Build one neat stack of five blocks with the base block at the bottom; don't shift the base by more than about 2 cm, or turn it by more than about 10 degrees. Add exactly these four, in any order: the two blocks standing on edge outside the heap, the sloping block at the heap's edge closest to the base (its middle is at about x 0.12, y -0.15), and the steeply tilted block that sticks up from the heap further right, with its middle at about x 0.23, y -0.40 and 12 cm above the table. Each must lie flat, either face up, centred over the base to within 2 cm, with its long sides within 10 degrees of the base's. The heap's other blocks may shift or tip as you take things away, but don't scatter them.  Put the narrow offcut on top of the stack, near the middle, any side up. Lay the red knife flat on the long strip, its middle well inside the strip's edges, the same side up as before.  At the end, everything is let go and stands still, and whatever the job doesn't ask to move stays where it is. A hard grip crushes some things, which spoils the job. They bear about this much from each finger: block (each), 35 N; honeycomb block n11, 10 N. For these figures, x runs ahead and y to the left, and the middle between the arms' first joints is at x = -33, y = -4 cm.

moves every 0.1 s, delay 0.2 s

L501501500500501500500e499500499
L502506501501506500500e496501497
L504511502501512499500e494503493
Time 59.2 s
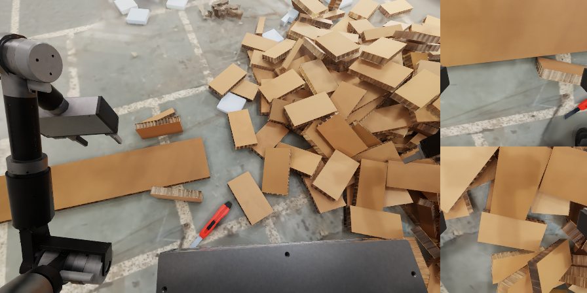C566 R638629297504600501600496504082e651615235 L422626310498600501600502509082e420609241

L507517502501517499500e491504491
L510521502501521499500e488505488
L512526499501525499500e486505485
L514529497502528498500e485506482
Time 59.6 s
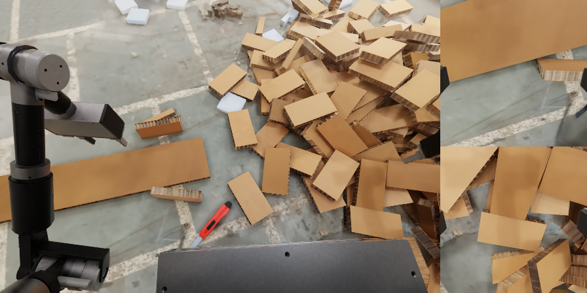C566 R638629297504600501600496504082e651615235 L425631311501600503599500488082e418610238

L517532494502530497500e484506480
L520534491502532497500e483505480
L522536487502533496500e482504479
L524537483501533495500e482504478
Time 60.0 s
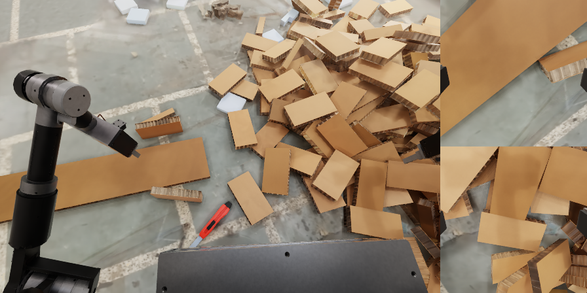C566 R638629297504600501600496504082e651615235 L433643311507600506585498447082e412612231

L524537479502532495500e482503478
L525536477502531494500e482502478
L524535473502530494500e483501479
L523532473503528493500e484501480
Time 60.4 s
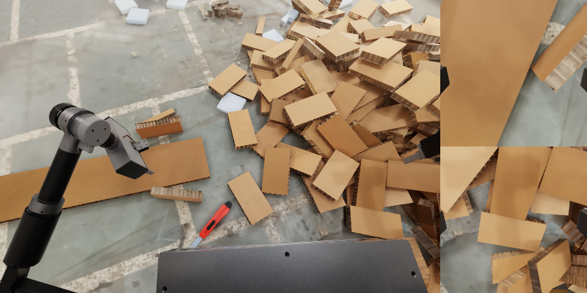C566 R638629297504600501600496504082e651615235 L445659304519598504544495410082e405614221

L522529471502525493500e485500481
L519525472502521494500e487499484
L516521474502518495500e489499486
L512517477501515496500e491499488
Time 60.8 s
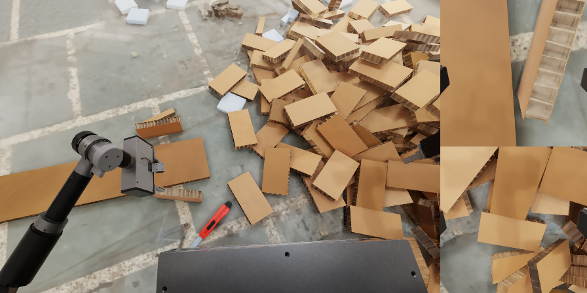C566 R638629297504600501600496504082e651615235 L454669295528596501511498401082e400614214

L509513483501510496500e493499492
L505508490501506498500e495499494
L501504495e498499498
L500501497
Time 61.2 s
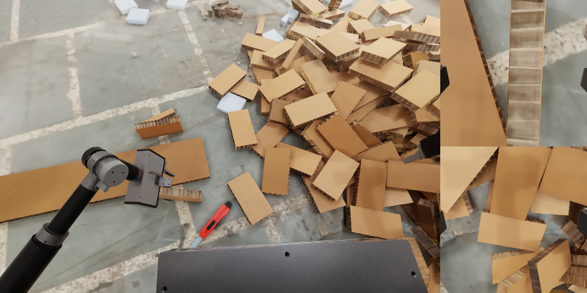C566 R638629297504600501600496504082e651615235 L460676288534594498491501400082e397614209

L500501498
L500501498
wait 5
L501506499500500500495
L502512499499500500495
L503514498499500500489
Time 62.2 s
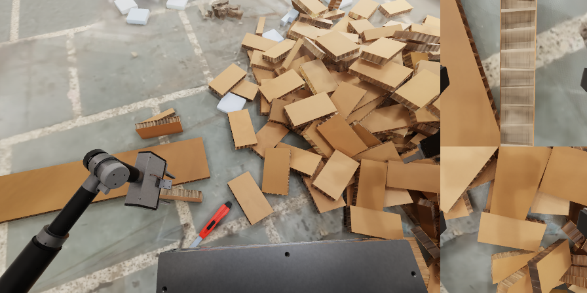C566 R638629297504600501600496504082e651615235 L460676287534594497490501401081e397614209

L503514498500500500489
L502511498500500500489
L502511499500500500489
L503513500500500500489
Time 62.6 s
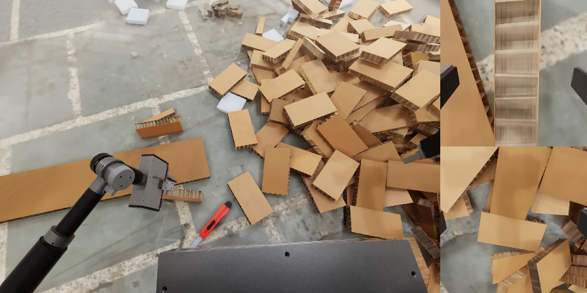C566 R638629297504600501600496504082e651615235 L461682286534594497490500400065e398615208

L503513499500500500489
L503512499500500500489
L502512499500500500492
L501507499500500500489
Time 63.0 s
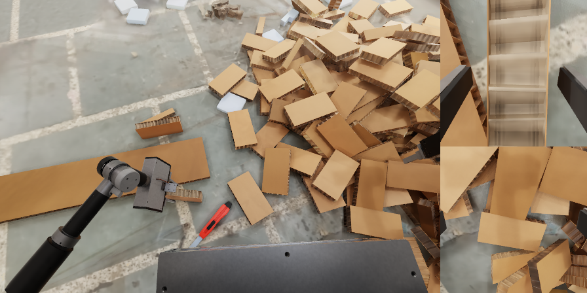C566 R638629297504600501600496504082e651615235 L462687286534594497490500400051e400615208

L501502499499500500489
L500500500500500500489
L500500500500500500489
L500500500500500500489
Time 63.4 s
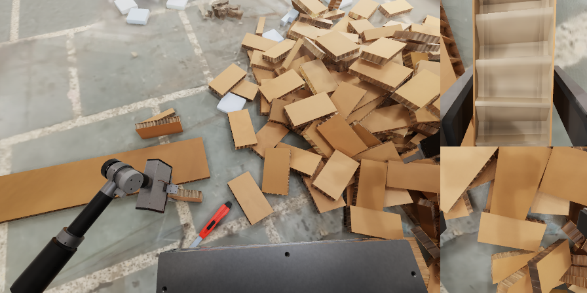C566 R638629297504600501600496504082e651615235 L462690286534594497490500400036e401616207

L500500501500500500489
L500500500500500500489
L500500500500500500495
L500500500500500500495
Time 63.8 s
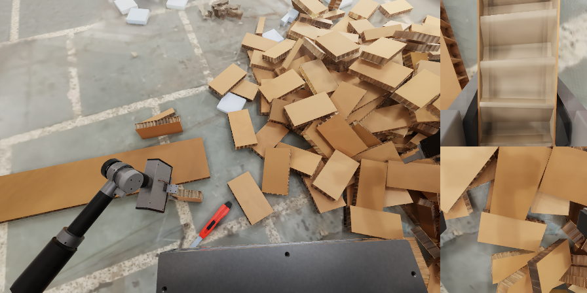C566 R638629297504600501600496504082e651615235 L462690286534594497490500400026e401616207

L500494500500500500495
L500488500500500500505
L500486500
L500486500
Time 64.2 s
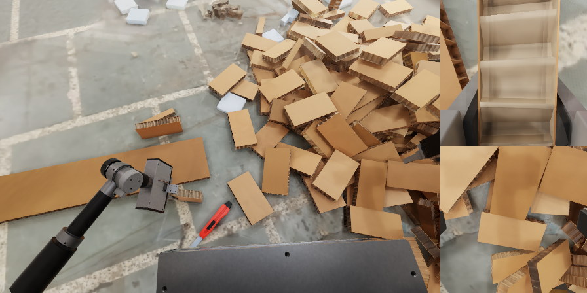C566 R638629297504600501600496504082e651615235 L462688286534594497490500400026e400616207

L500486501
L500486501
L500488501
L500488501
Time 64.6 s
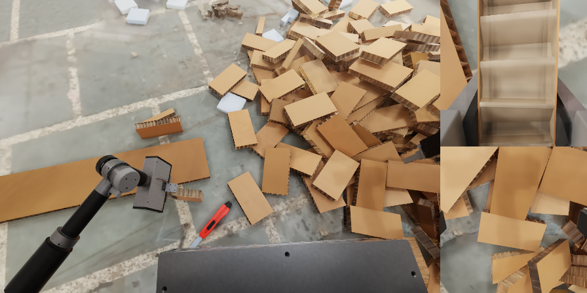C566 R638629297504600501600496504082e651615235 L463682286534594496490500401026e400615208

L500487500
L500486500
L500486500
L500486501
